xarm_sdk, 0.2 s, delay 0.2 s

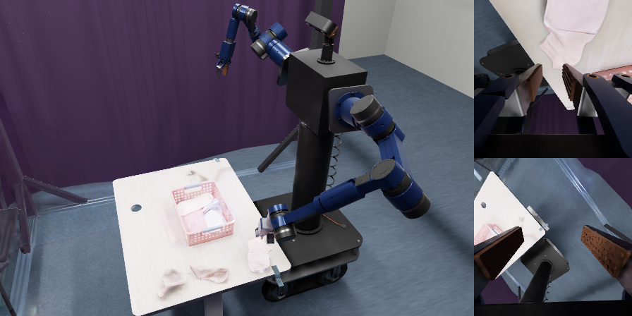R 230 -506 411, 27 -1 -96, -64 -75 -17, 75. L 313 303 81, -14 -48 -86, 95 -30 2, 29. Camera 774 1242 1159, -28 -78 -56, -94 34 0
right.set_servo_cartesian([229.9, -505.6, 410.7, -170.1, -12.0, -42.9])
right.set_gripper_position(850)
left.set_servo_cartesian([312.7, 303.0, 81.3, 179.0, 30.1, 72.2])
left.set_gripper_position(326)

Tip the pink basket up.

left.set_servo_cartesian([314.4, 300.5, 81.9, 180.3, 30.7, 75.0])
left.set_gripper_position(347)
